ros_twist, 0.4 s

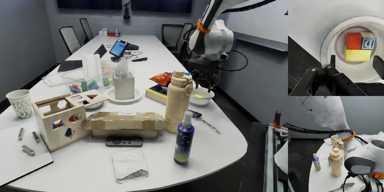R 401 -314 87, -1 -7 -100, 99 -13 0, 67. Camera 189 568 450, 50 -75 -44, -82 -57 3

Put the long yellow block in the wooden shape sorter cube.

twist: {linear: {x: 0.000, y: 0.000, z: -0.001}, angular: {x: 0.00, y: -0.01, z: 0.00}}
gripper: {position: 0.067}
